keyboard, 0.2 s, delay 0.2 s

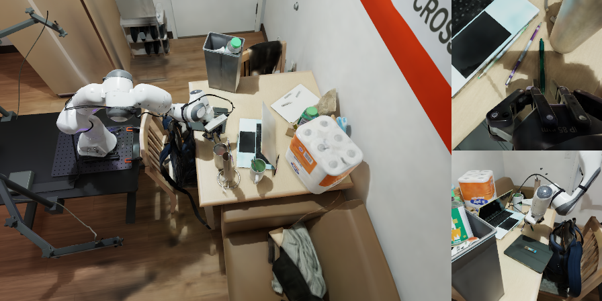R -46 1451 822, 30 88 -37, -79 2 -62, 28. Camera 1504, 0 89 46, 100 -1 0

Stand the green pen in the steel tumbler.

> x1
